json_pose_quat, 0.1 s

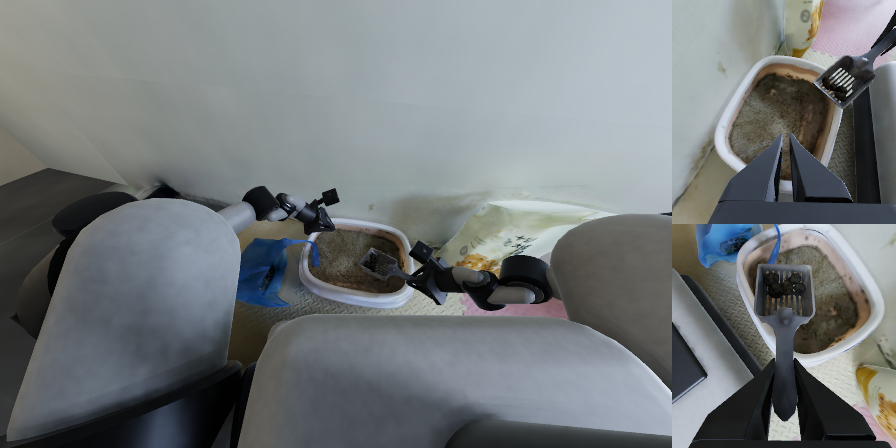R 315 -163 264, 39 44 -81, 78 -63 2, 21. L 480 68 301, 13 -69 -71, -98 -18 0, 9. Base. Camera 64 59 753, 69 -1 -72, 0 -100 1
{"right": {"position": [0.315, -0.163, 0.264], "rotation": [0.123, -0.857, -0.412, -0.285], "gripper": 0.021}, "left": {"position": [0.480, 0.068, 0.301], "rotation": [0.243, 0.710, -0.591, 0.295], "gripper": 0.009}, "base": [0.000, 0.000, 0.000]}

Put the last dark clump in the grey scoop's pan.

{"right": {"position": [0.315, -0.163, 0.263], "rotation": [0.123, -0.857, -0.412, -0.284], "gripper": 0.000}, "left": {"gripper": 0.008}, "base": [-0.002, 0.010, 0.016]}
